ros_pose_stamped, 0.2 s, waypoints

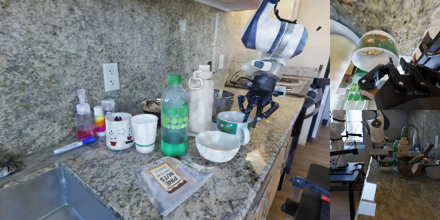R 375 -197 81, 4 52 -85, -100 3 -3, 27. Camera 207 445 330, 62 -72 -32, -76 -65 0
pose: {position: {x: 0.3755, y: -0.1967, z: 0.0807}, orientation: {x: -0.673, y: 0.688, z: 0.180, w: 0.205}}
gripper: {position: 0.0274}

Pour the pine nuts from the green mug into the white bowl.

pose: {position: {x: 0.3725, y: -0.1961, z: 0.0760}, orientation: {x: -0.675, y: 0.690, z: 0.168, w: 0.198}}
gripper: {position: 0.0005}
